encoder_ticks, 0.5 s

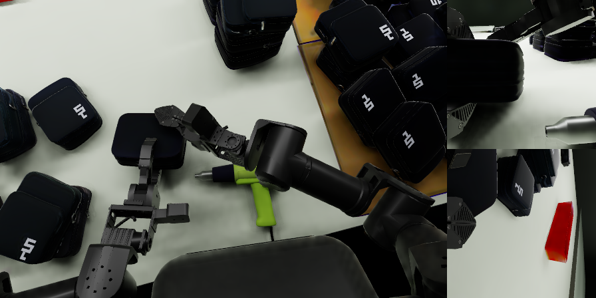R joints -19 -25 51 -115 -32 35 -7, 440 131 79, 56 72 -42, 79 -61 0, 0. L joints -8 63 -79 -144 -54 71 1, 355 160 57, 92 -16 -37, -36 7 -93, 71. Camera 155 8 777, 23 -3 -97, -14 -99 0
1835,1759,2629,739,1682,2447,1968,0,1958,2766,1152,411,1430,2859,2054,71

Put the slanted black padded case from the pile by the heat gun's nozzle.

1886,1674,2507,501,1563,2614,1912,0,2012,2791,1233,307,1444,2874,2032,49
